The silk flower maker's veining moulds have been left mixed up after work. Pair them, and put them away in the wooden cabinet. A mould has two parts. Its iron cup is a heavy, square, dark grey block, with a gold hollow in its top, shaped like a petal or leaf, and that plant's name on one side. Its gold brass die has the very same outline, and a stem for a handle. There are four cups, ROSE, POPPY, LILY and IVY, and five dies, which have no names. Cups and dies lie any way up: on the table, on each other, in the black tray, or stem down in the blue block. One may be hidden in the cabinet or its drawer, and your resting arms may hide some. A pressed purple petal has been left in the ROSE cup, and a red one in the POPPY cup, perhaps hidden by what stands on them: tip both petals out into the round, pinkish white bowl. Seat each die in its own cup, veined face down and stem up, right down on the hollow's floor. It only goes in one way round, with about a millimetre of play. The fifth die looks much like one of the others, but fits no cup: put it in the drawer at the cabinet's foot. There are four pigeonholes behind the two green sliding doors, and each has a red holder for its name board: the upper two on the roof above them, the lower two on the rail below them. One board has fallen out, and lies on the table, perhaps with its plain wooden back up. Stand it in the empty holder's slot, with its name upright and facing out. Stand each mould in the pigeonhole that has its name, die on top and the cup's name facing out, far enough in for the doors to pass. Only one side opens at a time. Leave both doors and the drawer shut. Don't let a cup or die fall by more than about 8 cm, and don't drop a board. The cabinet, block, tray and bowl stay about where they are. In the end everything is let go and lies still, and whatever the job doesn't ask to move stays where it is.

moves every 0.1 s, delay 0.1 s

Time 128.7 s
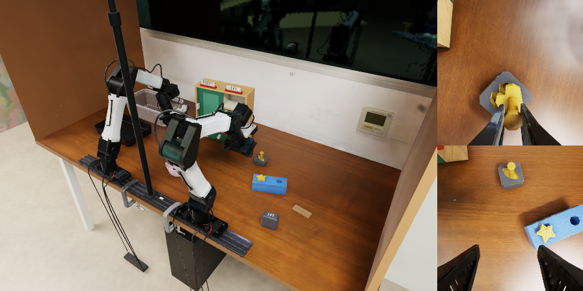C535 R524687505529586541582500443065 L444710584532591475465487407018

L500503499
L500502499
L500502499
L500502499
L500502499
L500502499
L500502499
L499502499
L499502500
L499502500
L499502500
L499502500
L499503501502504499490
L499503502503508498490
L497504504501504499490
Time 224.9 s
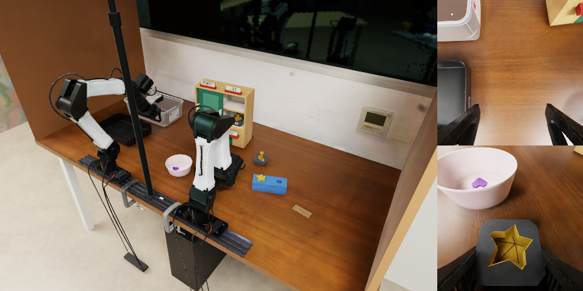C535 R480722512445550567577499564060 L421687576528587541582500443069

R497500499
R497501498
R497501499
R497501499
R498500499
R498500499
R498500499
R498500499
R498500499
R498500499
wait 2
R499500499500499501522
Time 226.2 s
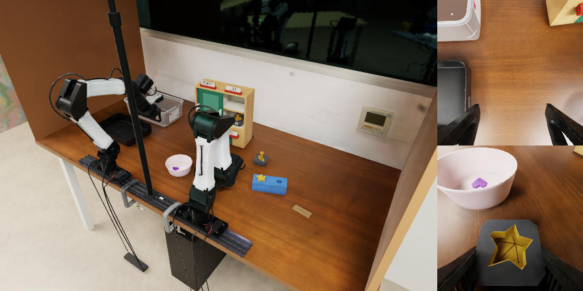C535 R480722512445550567577498564060 L421687576528587541582500443069

R499500499500499501522
R501498498500499500518
R506494499
R511490496
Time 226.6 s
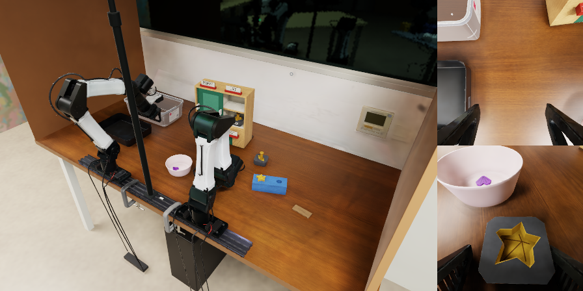C535 R478723510443551565576501565081 L421687576528587541582500443069

R516487495503501499500
R519485496505501498500
R521483499507501496500
R520482503508501495500
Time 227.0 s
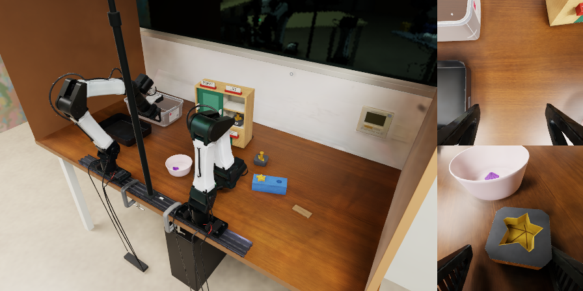C535 R480722503442553562576509564081 L421687576528587541582500443069

R520482506509501494500
R520482509508503493500
R521483509506505493500
R522483508503506494500
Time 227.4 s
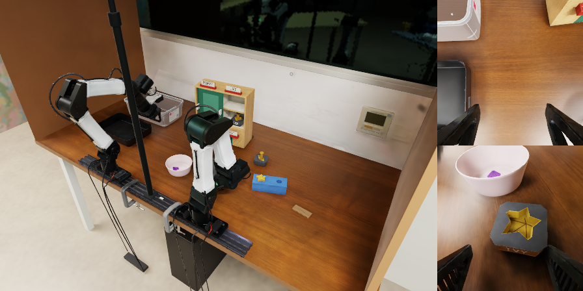C535 R481720502443553563577506564081 L421687576528587541582500443069

R523485506501507495500
R526485506500508494500
R529483507500509493500
R533481506499510493500
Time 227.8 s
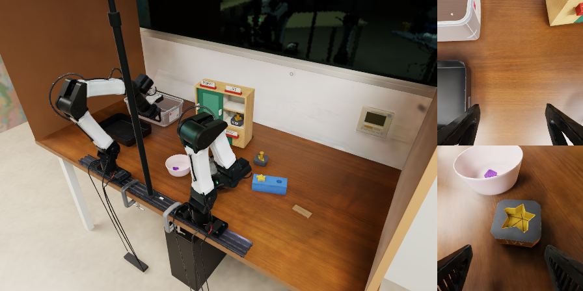C535 R483718500447557563580509560081 L421687576528587541582500443069

R537480505498511493500
R545477502496513491493
R551474500494514490493
R545477503497511490500
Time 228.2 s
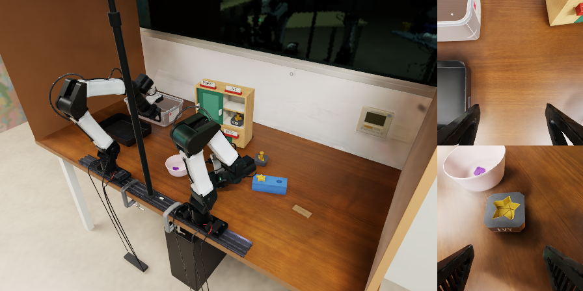C535 R490714497454564562586514549076 L421687576528587541582500443069

R547478502497511489500
R548477498494512490500
R551475498495512489500
R555474499494513489495
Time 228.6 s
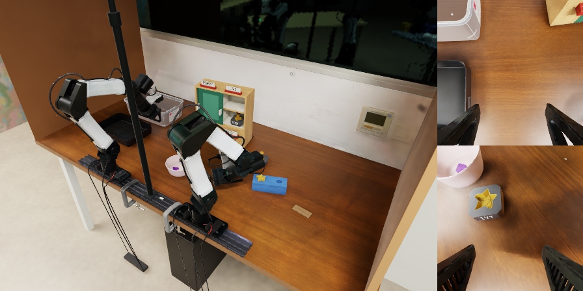C535 R502709495465573559592514537075 L421687576528587541582500443069

R555475496493514490495
R553477496492513491500
R553479495491515492500
R554480494489516493500
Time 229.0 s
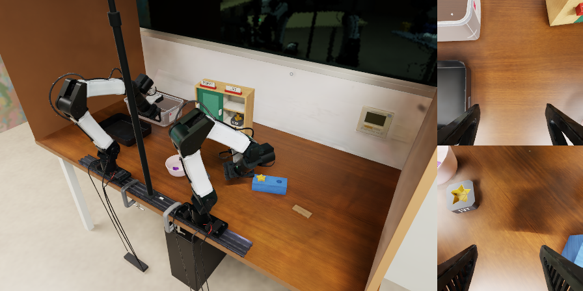C535 R513704493475579556596511527070 L421687576528587541582500443069

R550481494491516494500
R549484494490517494500
R547485494489517494500
R544486495490516494500
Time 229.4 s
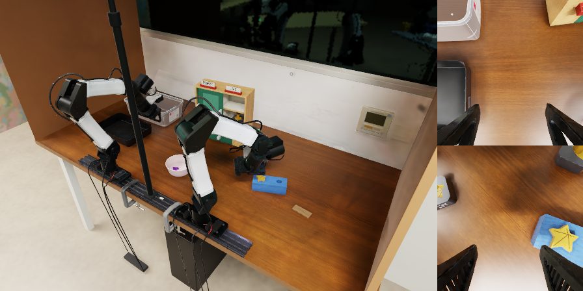C535 R525701491484586548598510514070 L421687576528587541582500443069

R540488496490517494500
R535491497491516494500
R532491498492515494500
R527491499494513495500
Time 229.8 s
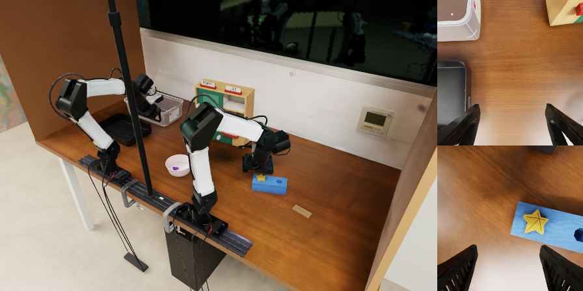C535 R534701489493592537600508499070 L421687576528587541582500443069

R524492502494512495500
R522494503495511495500
R522494504495511494500
R522493504496510494500
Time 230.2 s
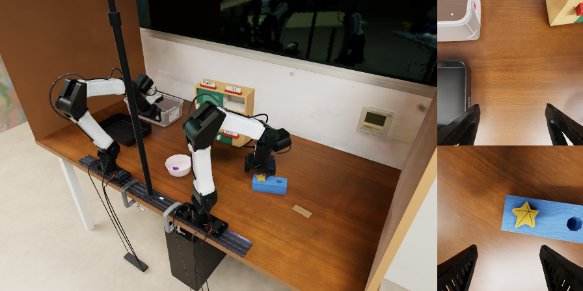C535 R536702489496595531599507492070 L421687576528587541582500443069

R521493505497510494500
R520494505497510493500
R518493505499508494500
R516491504500507495500
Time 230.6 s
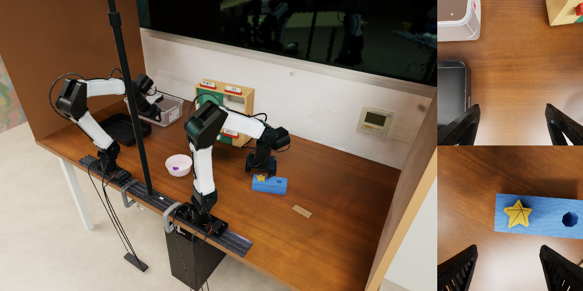C535 R538704489500597525599504486070 L421687576528587541582500443069

R515491504501505496500
R514490505502504496500
R514490506502503496500
R514489506502503496500
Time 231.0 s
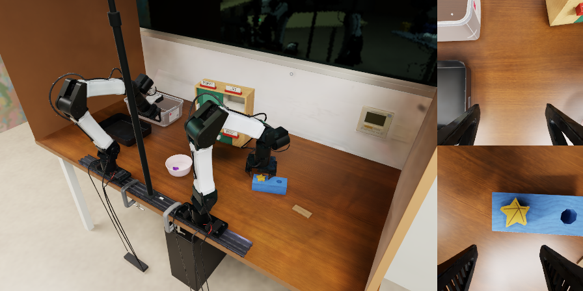C535 R539704488501597523598503483070 L421687576528587541582500443069

R512491505502503496500
R507494503502502497500
R503497501
R502498500
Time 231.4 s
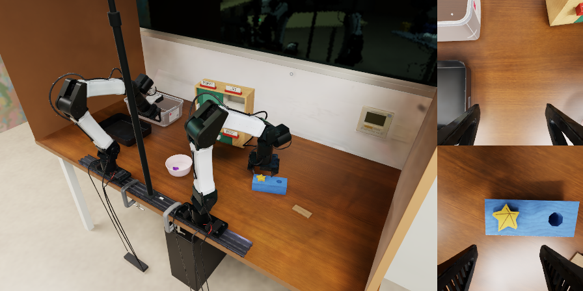C535 R541702490505597525598500481070 L421687576528587541582500443069

R502498500
R501498500
R501498500
R501498500
R500498500
R500498501
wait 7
